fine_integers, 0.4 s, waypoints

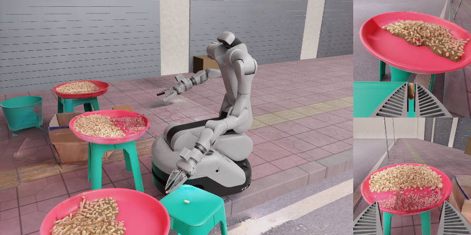R 359 -247 622, 93 3 -35, 4 -100 1, 119. L 557 525 391, 75 33 -57, 47 -88 11, 12. Camera 956 1752 1231, -32 -88 -34, -94 34 0
35878,-24726,62167,-25702,-562,-17767,11913,55704,52544,39130,-25787,-7287,-13829,1213

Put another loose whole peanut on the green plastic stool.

35878,-24726,62167,-25702,-562,-17767,11913,44921,60627,35157,-24883,-7951,-12153,1067
